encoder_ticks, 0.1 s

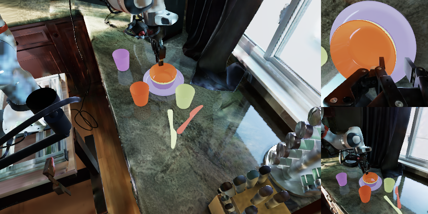R joints 4 9 0 -124 -20 133 18, 554 -4 78, 0 -25 -97, 0 97 -25, 36. Camera 321 -673 670, 20 57 -79, 94 -34 0
2099,2153,2047,632,1819,3556,2250,36

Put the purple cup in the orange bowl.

2114,2070,2069,602,1847,3494,2252,35
